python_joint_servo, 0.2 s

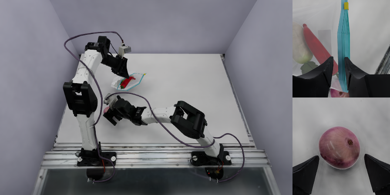R joints 66 128 85 14 5 2, 253 238 50, 42 76 -50, 88 -48 1, 88. L joints -6 122 121 -72 45 31, 424 152 184, 12 -73 -68, -73 -53 44, 22. Camera -117 43 856, 50 0 -86, -1 -100 0
right.servo_j([1.153, 2.241, 1.488, 0.237, 0.087, 0.038])
right.gripper.move(0.088)
left.servo_j([-0.111, 2.131, 2.103, -1.255, 0.787, 0.543])
left.gripper.move(0.022)

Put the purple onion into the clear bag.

right.servo_j([1.157, 2.306, 1.551, 0.245, 0.095, 0.041])
right.gripper.move(0.089)
left.gripper.move(0.017)
